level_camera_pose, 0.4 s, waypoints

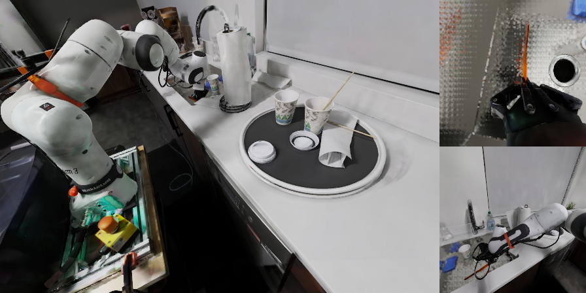R -227 586 1100, -23 94 25, 75 1 66, 6. Camera 477, -10 68 73, 99 15 0
R443646525477594525575501566006

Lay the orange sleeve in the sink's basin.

R443651527476593527574500567000
